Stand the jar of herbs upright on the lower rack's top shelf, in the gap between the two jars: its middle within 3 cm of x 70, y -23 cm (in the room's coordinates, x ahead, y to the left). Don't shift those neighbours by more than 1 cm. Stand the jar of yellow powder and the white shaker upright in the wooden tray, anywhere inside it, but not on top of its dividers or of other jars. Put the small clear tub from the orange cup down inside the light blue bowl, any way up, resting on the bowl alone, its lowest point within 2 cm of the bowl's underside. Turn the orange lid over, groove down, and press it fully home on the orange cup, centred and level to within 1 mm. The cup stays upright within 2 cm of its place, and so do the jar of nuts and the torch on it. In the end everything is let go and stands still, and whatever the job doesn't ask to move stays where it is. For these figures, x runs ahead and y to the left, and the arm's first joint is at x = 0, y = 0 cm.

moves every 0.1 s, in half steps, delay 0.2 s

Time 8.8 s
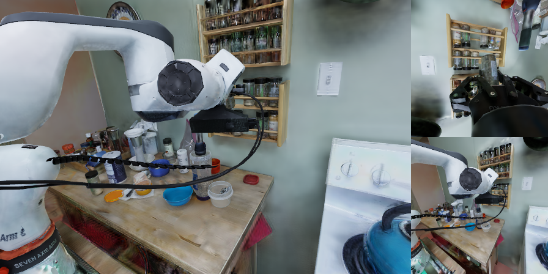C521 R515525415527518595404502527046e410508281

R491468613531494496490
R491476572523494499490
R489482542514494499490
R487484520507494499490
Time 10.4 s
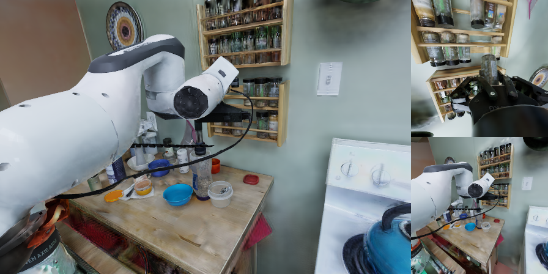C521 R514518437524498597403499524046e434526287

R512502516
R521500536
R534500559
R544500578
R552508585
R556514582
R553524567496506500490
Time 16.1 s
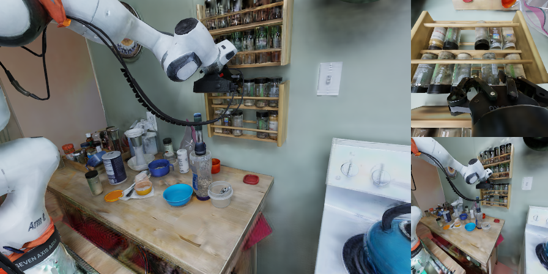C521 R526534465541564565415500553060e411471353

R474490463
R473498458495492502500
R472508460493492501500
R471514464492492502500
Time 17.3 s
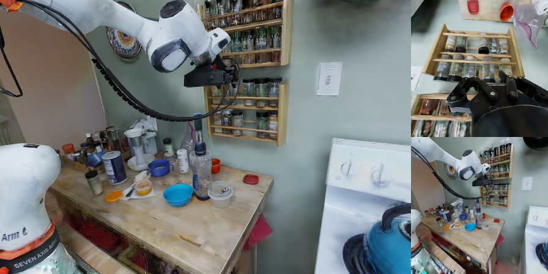C521 R519526450540565565414504550062e400468343

R331514464480504521500
R324528481473510524500
R314546487464518529500
R306560485459522530500
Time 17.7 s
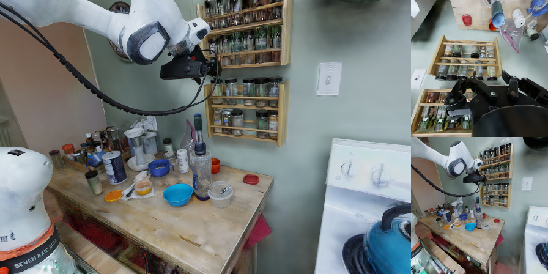C521 R503521441537568563413501549075e390468326

R310586478456524531500
R316606471455526533500
R336638462458526532500
R354658458458524532500
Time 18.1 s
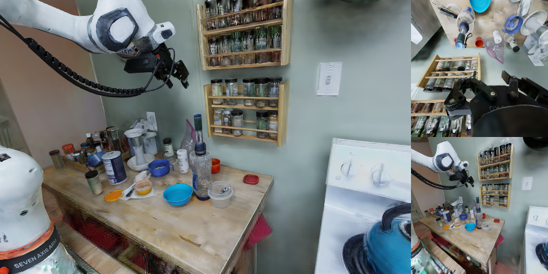C521 R471524444531583546418499557075e375469324

R372678454461524531500
R383688456462522529500
R387692457463520530500
R387694460465520531500
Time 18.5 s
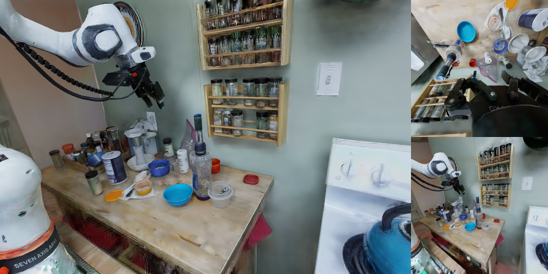C521 R448543443522593529424498565075e370469325

R385692465466520534500
R380690470466520534500
R400680476473516529500
R420670480478514524500
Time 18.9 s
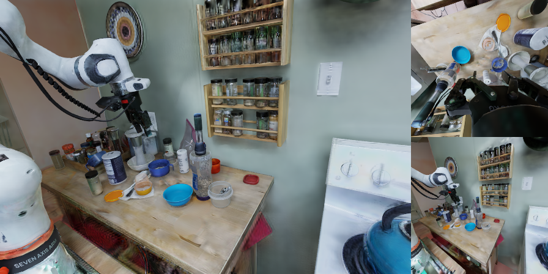C521 R432568440512599512430500572075e371468331

R449650482484512517500
R467632482489510512500
R477592483493508510500
R481560481493506510500
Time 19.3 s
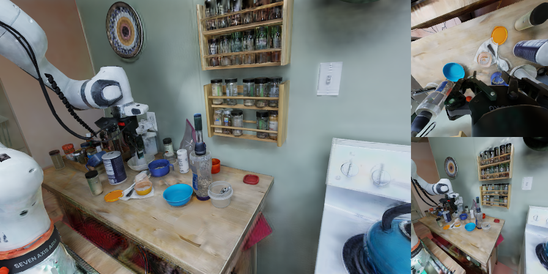C521 R422588439505600503434501575075e376466342

R484536480495504509500
R485524481496504507500
R484520483496504507500
R485520481496504507500
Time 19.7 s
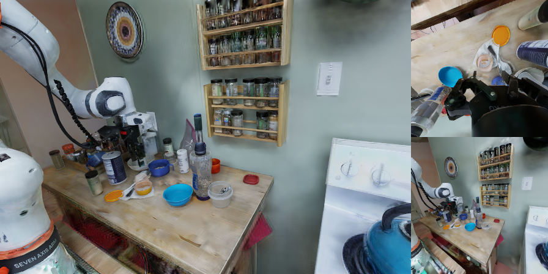C521 R422597439503600502434501575075e380465348

R485520481496504507500
R491514484
R494508490
R500502496
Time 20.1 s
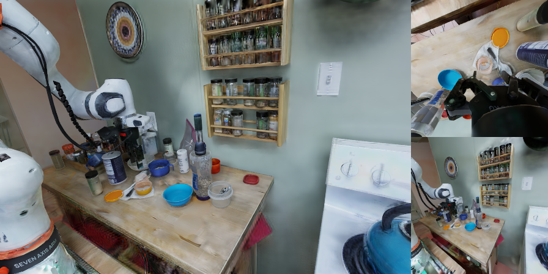C521 R420598438501600501436500577075e380465349

hold
hold
hold
hold
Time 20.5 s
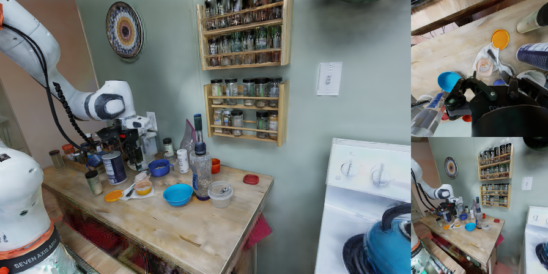C521 R419599437500600500436500577075e380465349

hold
hold
hold
hold
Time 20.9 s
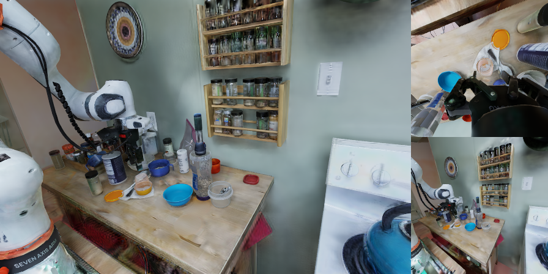C521 R420599437500600500436500577075e380466349

R502516501498502499500
R504532502500506500500
R505550503500510500500
R508564506501514498500
R508572506501516498500
R507574508501516498500
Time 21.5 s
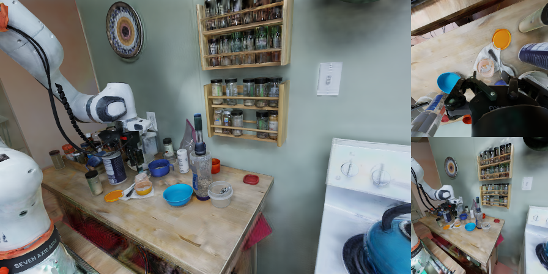C521 R420603437499600500437500578075e381466352

R510570507501516498500
R510566507502514496500
R508546506502510496500
R505528507500508496500
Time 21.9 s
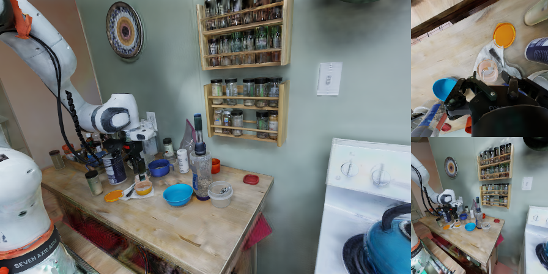C521 R421612437498600499442500582075e386467360

R505514507500504496500
R505506507
R507504508
R507504508
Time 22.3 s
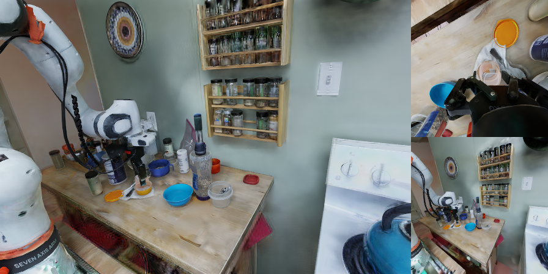C521 R421617437498600499445500583075e388468364

R506504506502502496460
R504504505501502498460
R504504502500502500460
R502502501500500500460
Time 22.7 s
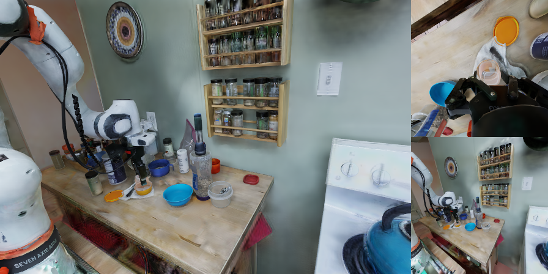C521 R421617438500600500445500584068e388468364

R502502501500500500460
R500502500500500500460
R501490498500500500460
R499478497
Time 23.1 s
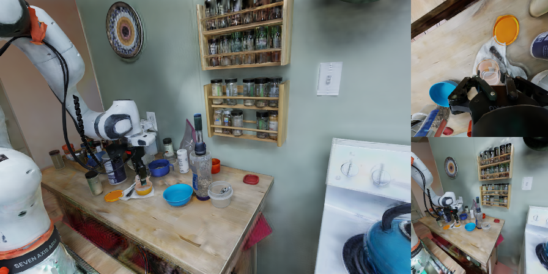C521 R422617438500600500446500584056e388468365

R500458496
R498442495
R497428489
R494422486
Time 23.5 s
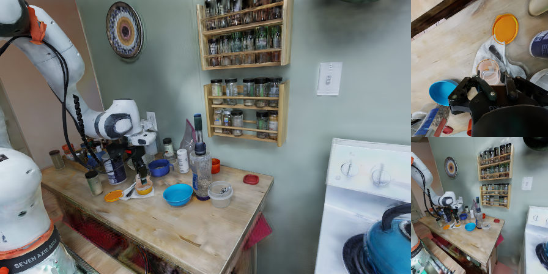C521 R422616439500600501446500584056e388468364

R492438485
R491456484
R488472484
R488482484
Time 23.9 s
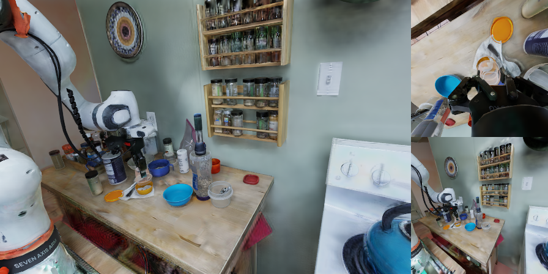C521 R423608439502600501446500584056e385466358

R488486484
R488488484
R490488488
R491490491
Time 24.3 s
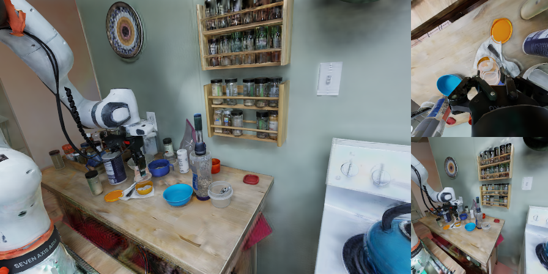C521 R423607439501600500446501584056e384466357

R492494494
R494498494
R496502498
hold
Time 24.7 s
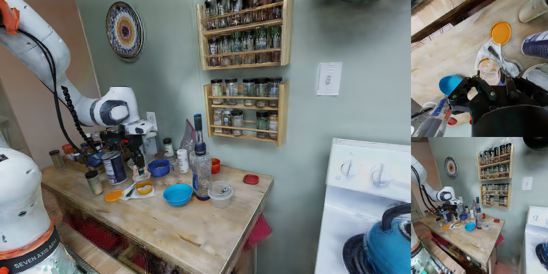C521 R422605437500600500446500584056e383466355

hold
hold
hold
hold
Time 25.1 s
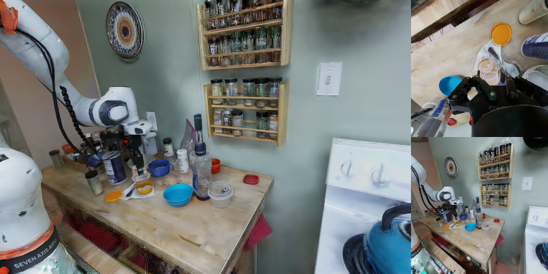C521 R421605437500600500446500584056e382466354

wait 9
R519502494500506500490
R539500487500514500490
R572500471500526500490
R599500460501536498490
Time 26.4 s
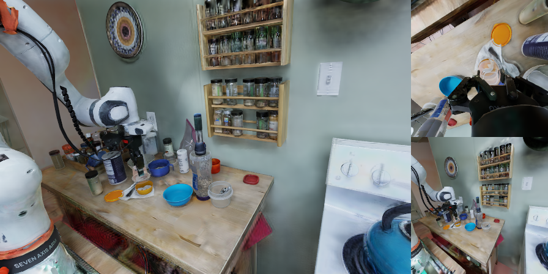C521 R422605437500600500446500584056e383466354

R619502452501544498490
R627502450499548497490
R629502449499548497490
R629502449497548496490
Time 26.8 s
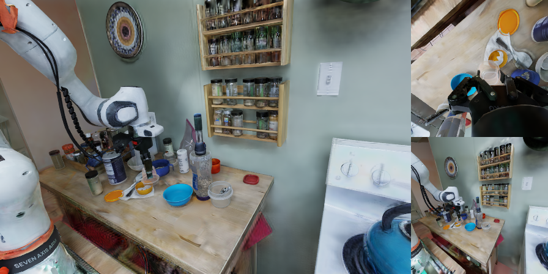C521 R435605430499600501461499592056e385466354

R620510453496546498490
R612516456496542498490
R581536471495530497490
R554554484496520498490
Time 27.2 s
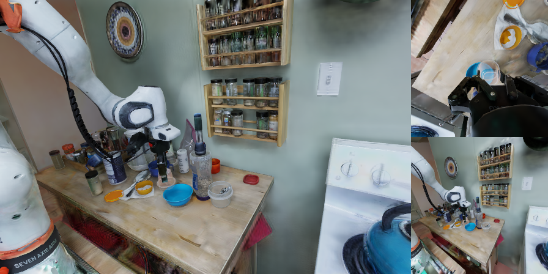C521 R453606422499600502484498599056e390467356

R530564495496512498490
R516566500496508498490
R512554504498506499490
R509542505
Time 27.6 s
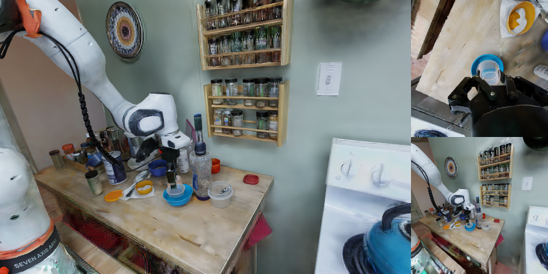C521 R461612419499600501492499600056e396468361

R508524506
R508512506
R505504507501504498522
R505500507501504498522
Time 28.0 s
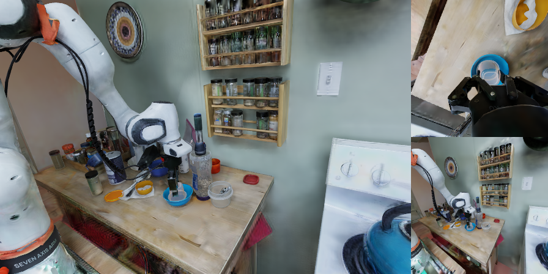C521 R461619418499600500494500600056e400470366

R503500506501504498522
R503500506501504498516
R502500505500502500506
hold
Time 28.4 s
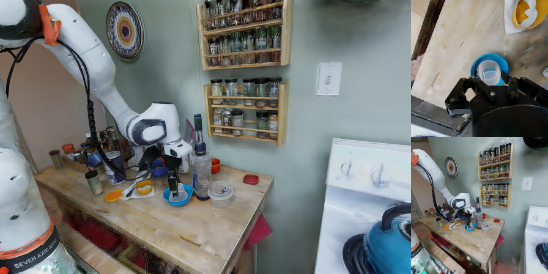C521 R462619419500600500494500600074e401470366

hold
hold
hold
hold
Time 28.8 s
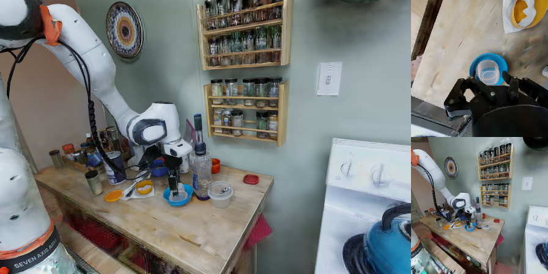C521 R462619419500600500495500600077e401470366

hold
hold
hold
R496478498
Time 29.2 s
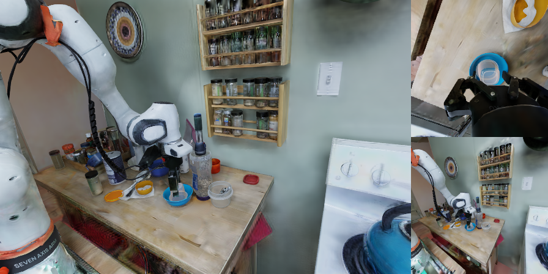C521 R462619419500600500495500600077e401470366

R495456497
R489426503500498500511
R481400506498498499511
R460388537498492499509
R440384565498484499500
R429392598498476499500
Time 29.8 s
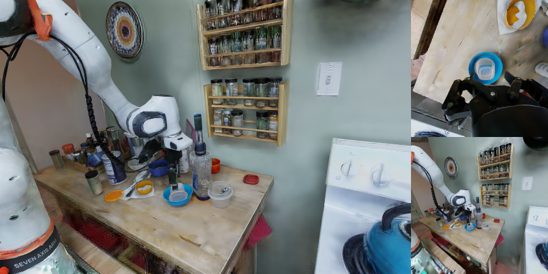C521 R462612422499600501494499600088e397469363

R428400618498468499500
R455420635496456498500
R483436645496446500500
R521460652496434500500
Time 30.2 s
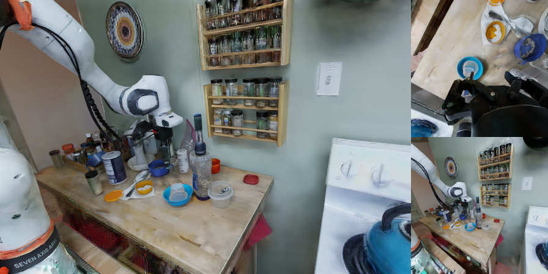C521 R453596438500600502482498598088e390467359

R552482657493424501500
R568506652493424501500
R574520646493426501500
R558542608493444501500
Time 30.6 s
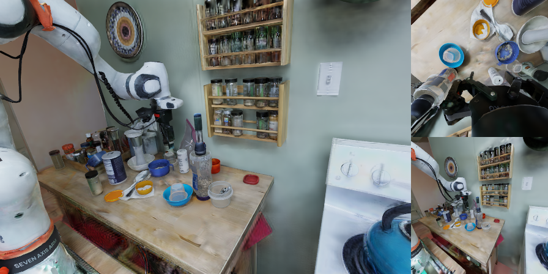C521 R453587460501600503452497588088e394470368

R539558571491462500500
R521546536492476498500
R511526517494486499500
R507506508496490498500
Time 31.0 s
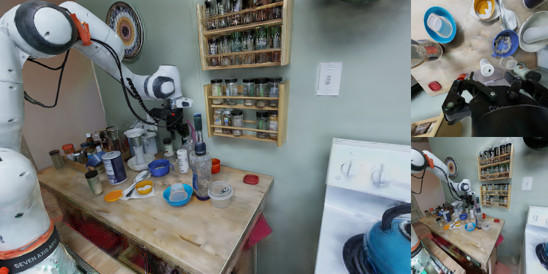C521 R461593476499600502432498574088e403477381

R505494503497492496500
R503492499497492496500
R501494498496492498500
R500496496496494498500
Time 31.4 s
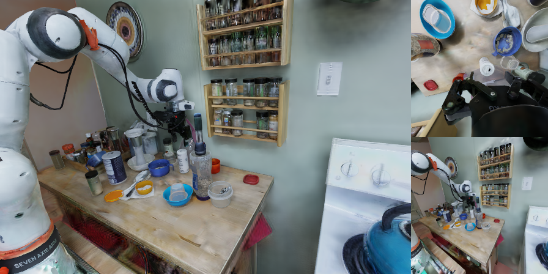C521 R462595478499600502430498572088e405479384

R500498496
R503500495
R503500495
R502500496
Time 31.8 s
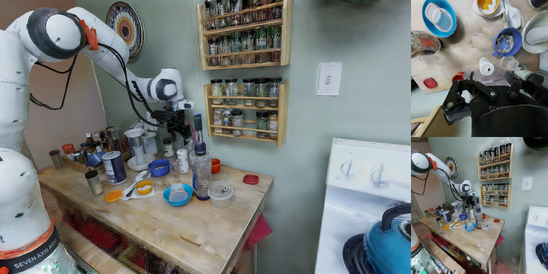C521 R461595478500600501428499570088e405479384

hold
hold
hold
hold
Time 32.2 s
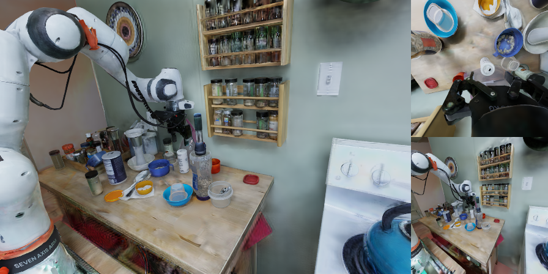C521 R462595477500600500428500569088e405479385

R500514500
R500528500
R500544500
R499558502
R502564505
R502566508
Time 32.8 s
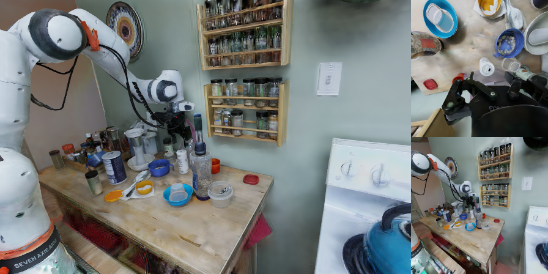C521 R461597477499600499428500569088e406480385

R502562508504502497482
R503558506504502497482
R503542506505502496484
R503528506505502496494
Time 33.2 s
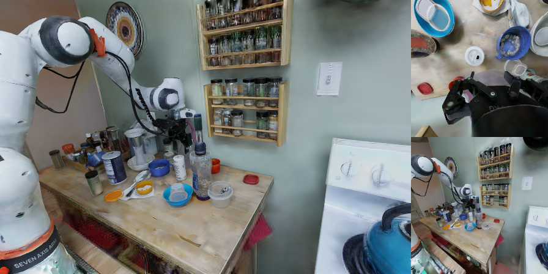C521 R461605477498600498428500569081e408482389

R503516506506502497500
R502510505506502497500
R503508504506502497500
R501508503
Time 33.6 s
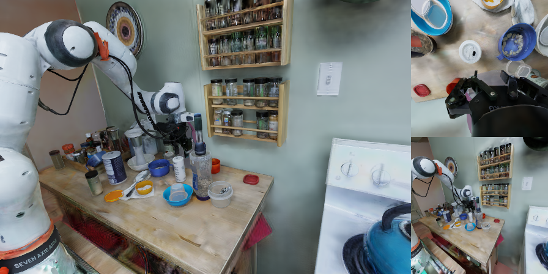C521 R461609477499600498428501569070e408484390

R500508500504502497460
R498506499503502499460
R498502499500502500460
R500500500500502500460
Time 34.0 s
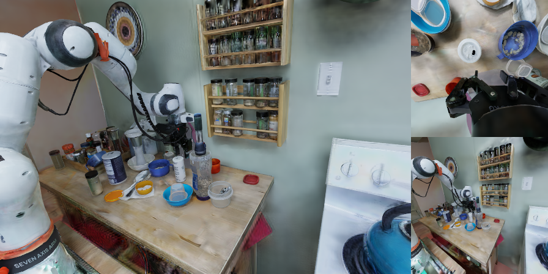C521 R462610478500600500428500569067e408484390

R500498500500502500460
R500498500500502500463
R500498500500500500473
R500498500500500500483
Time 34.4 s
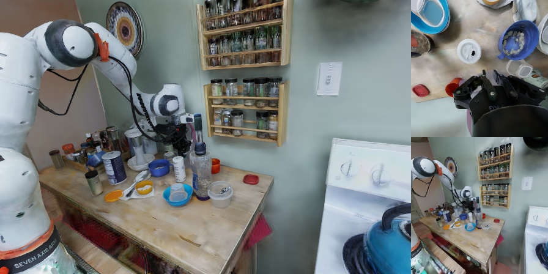C521 R462610477500600500428500570023e408484390

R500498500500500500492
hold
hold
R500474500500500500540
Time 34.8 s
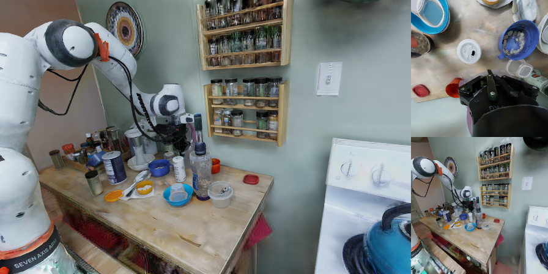C521 R462610478500600500428500570000e408484390

R500448500500500500540
R498418483500500500540
R493398462497500501540
R488416421496500503540
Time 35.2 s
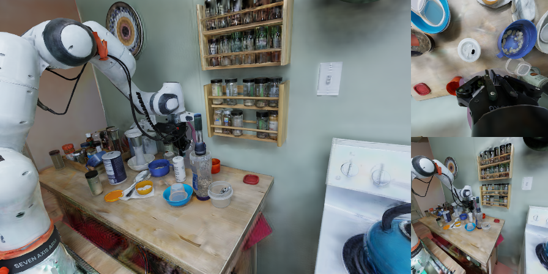C521 R462607478501600501428500570017e408483389

R482442386495500504540
R478472375495498504540
R477488379495496504539
R478492418498496504530
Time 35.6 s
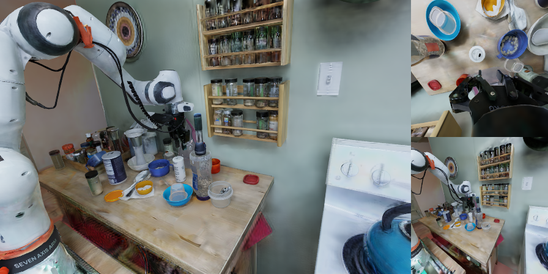C521 R462596470502600501429501571054e403477381

R484494453501496503520
R490496481504496502511
R495498493504496502500
R497500496504496502500
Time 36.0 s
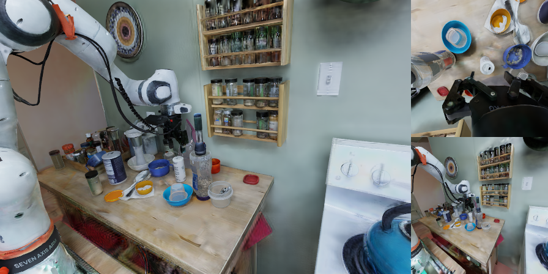C521 R460595458501600499430502571087e399472374

hold
hold
R497496501
R497496501
